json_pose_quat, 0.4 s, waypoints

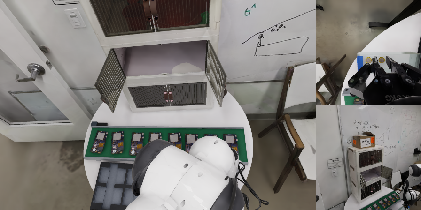R 400 -263 63, -14 -3 -99, -7 100 -2, 31. Camera 166 -185 1166, 50 20 -84, 14 -98 -15
{"arm": {"position": [0.400, -0.263, 0.063], "rotation": [0.070, 0.034, -0.997, 0.012], "gripper": 0.031}}

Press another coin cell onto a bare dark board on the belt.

{"arm": {"position": [0.403, -0.258, 0.066], "rotation": [0.069, 0.029, -0.997, 0.002], "gripper": 0.030}}
